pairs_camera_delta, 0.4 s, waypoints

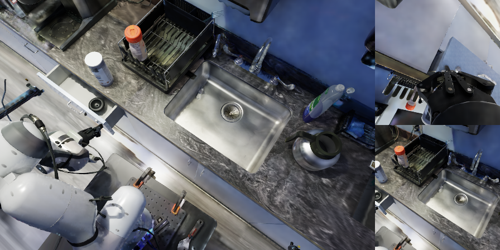R -439 7 1182, 39 -47 79, -90 -1 44, 0. Camera 1240, 0 -36 -93

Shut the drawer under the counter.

position x=+46 y=-65 z=+31 rotation rx=-0.4 ry=+0.3 rz=-0.3
